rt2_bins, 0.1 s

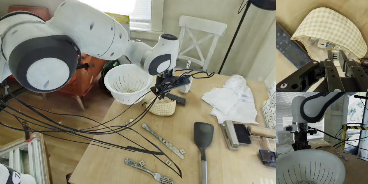R 719 100 82, 1 3 -100, -99 13 -1, 17. Camera 328 -348 688, 35 63 -70, 87 -50 -2

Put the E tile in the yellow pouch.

0 129 129 126 129 129 127 255
